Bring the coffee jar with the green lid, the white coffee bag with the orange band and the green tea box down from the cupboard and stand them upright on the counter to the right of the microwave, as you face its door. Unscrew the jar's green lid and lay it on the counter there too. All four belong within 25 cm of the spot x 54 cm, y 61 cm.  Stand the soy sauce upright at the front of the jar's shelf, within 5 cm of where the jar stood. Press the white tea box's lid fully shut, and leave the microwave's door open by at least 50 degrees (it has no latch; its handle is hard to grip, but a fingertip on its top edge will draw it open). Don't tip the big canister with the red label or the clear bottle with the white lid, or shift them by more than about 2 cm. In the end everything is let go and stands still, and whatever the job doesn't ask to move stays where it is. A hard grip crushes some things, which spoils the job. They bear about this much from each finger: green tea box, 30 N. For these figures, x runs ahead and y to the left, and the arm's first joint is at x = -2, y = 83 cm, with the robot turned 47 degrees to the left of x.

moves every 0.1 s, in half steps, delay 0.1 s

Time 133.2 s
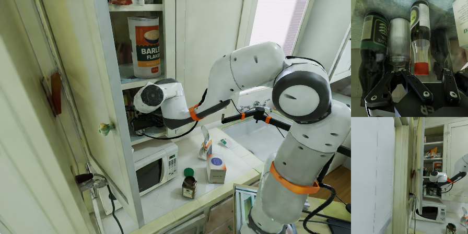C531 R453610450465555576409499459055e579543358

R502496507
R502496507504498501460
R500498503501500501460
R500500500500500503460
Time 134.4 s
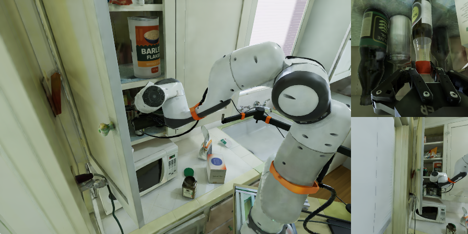C531 R453609451464553577410500457030e579543358

hold
R503486497
R504470493
R512458467
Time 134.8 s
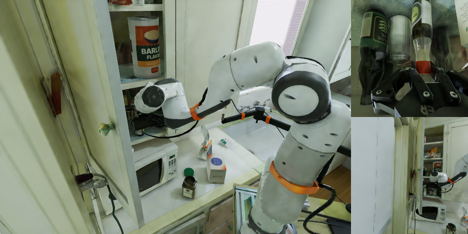C531 R453609451464553577409500458030e579543358

R523446442
R534436416
R548434399
R554444407
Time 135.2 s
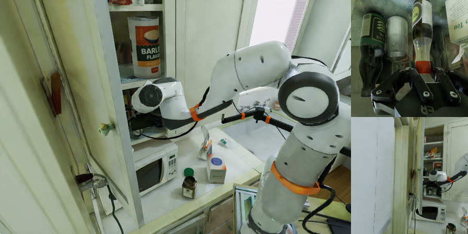C531 R453605444464553577409499459030e582543355

R554456424
R547470454
R538480475
R530486490
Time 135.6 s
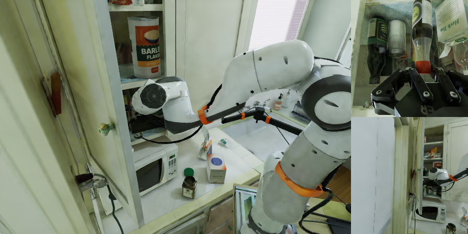C531 R456600434464552578409498459030e590542350

R523486494
R517486494
R513488496
R508492497
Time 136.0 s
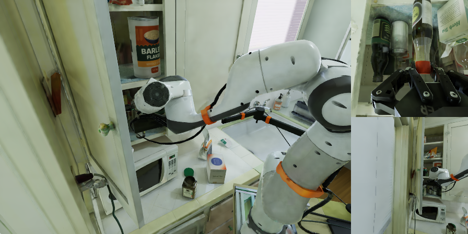C531 R459599433465553577409500459030e592542349

hold
hold
R496502501
R496502501
